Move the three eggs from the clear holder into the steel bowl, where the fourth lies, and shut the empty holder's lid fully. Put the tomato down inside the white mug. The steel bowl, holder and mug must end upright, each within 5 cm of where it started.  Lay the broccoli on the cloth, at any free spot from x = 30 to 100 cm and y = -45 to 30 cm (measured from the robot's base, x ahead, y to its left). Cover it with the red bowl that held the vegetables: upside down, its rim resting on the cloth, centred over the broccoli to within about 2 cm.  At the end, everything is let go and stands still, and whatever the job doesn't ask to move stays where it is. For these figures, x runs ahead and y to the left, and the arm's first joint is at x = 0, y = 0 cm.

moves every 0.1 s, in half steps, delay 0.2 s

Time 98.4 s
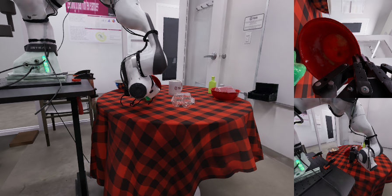C514 R506528492511492599500400492012e459425454

R490522464490500498500
R487530462487498500500
R484538461485498501506
R484544461480498501506
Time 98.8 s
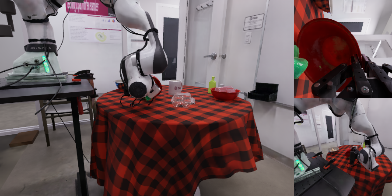C514 R507528488512495599500400495013e459425454

R484548461478498500509
R483550464474498502505
R482552469468496503511
R481552476463496503506
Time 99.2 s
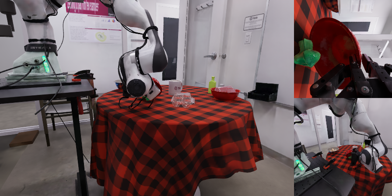C514 R506532482513503599501400503022e459424453

R481550485454496503514
R480548492449496506510
R481552499443496507521e482440582
R482548505443498507513e477440586
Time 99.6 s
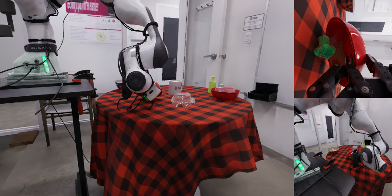C514 R506539477512520597503402520036e458422457

R481560507441498508526
R478554514447498510518
R481554515450500508529
R483558516452502507522
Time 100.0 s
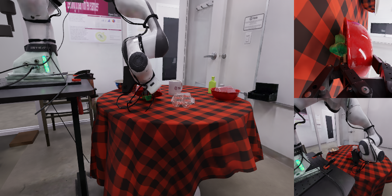C514 R506545478510546588504411546057e456414467

R487554509463502506520
R489548501471504504511
R491534478481504503500
R492522455489504501500
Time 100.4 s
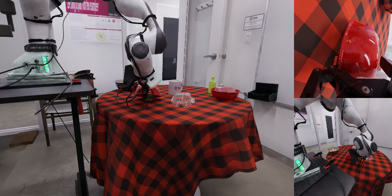C514 R505553481507565576506424564087e452410477

R493514436494504501500
R492510428
R488492425
R483474425
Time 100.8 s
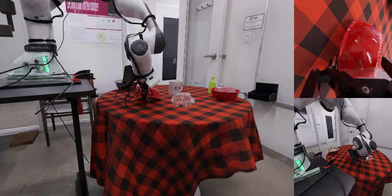C514 R504554476508569572508428569089e452410479

R483436432e491460469
R484404443e475432470
R489374465
R492356484
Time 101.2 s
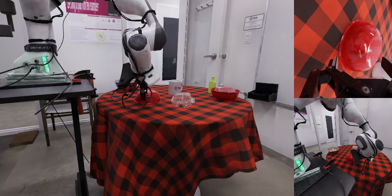C514 R503551465508571570509430571089e452407476

R489390501
R486430512
R482470516
R482496514
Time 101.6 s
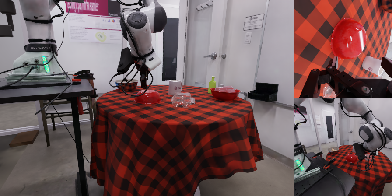C514 R504533459509570570507429570089e447396472

R484506508
R489506506
R493504504
R497504499
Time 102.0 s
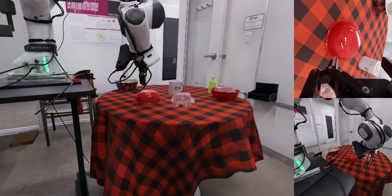C514 R503531461509570571508428569089e445393472

R499504498
R501506497
R503504496
R505504497
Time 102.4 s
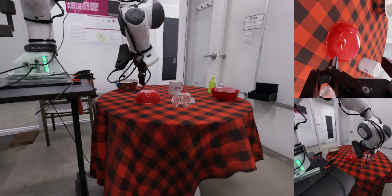C514 R502531462508570571508428569089e444393473

R506502499
R507500501
R507500501
R505500502
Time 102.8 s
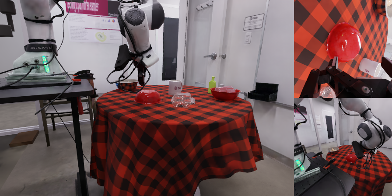C514 R501531461507570571508428569089e445394473

hold
hold
hold
hold
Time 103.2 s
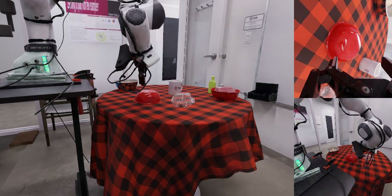C514 R502531461507570571508428569089e445394473

hold
hold
hold
hold
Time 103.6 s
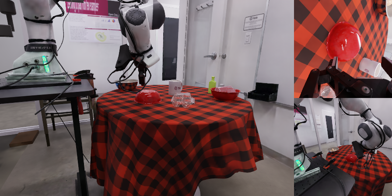C514 R502531461507570571508428569089e445394473

hold
hold
hold
hold
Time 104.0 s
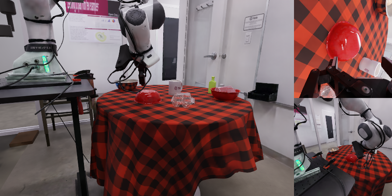C514 R502531461507570571508428569089e445394473

hold
hold
hold
hold
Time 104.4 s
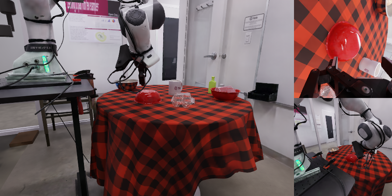C514 R502531461507570571508428569089e445394473

done
